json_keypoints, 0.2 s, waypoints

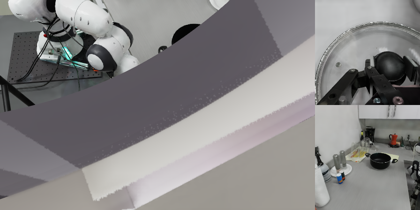R 107 -379 -307, -71 -9 -70, -15 99 2, 46. Camera 366 -777 1100, 4 38 -92, 100 -9 0
{"arm": {"points": [192.1, -367.7, -222.8, 112.3, -411.8, -307.6, 102.6, -346.0, -306.6]}}

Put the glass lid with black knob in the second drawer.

{"arm": {"points": [180.7, -371.6, -233.2, 95.4, -398.1, -314.5, 91.3, -371.4, -314.3]}}
